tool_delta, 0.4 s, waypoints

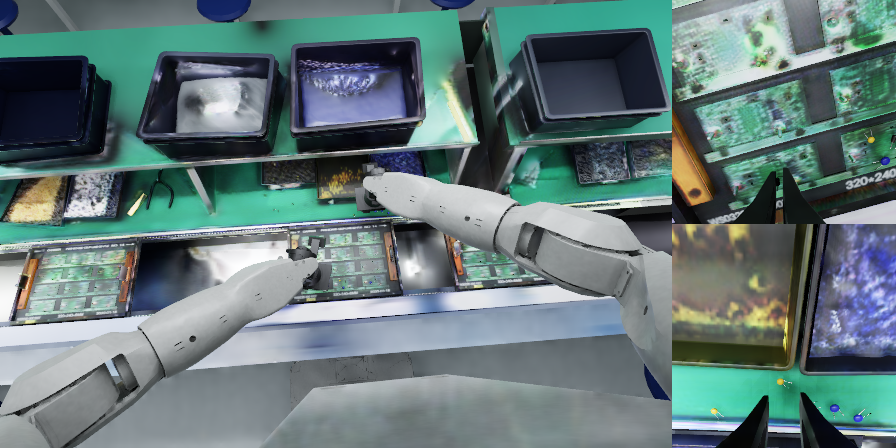R 101 911 440, -2 98 22, 99 -1 11, 19. L -60 915 209, 10 99 7, 98 -9 -18, 5. Base. Head -6 68. Camera 944, 0 92 38, 100 0 0

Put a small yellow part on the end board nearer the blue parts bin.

R501502505500500501506 L501498502500501500495 B500500500
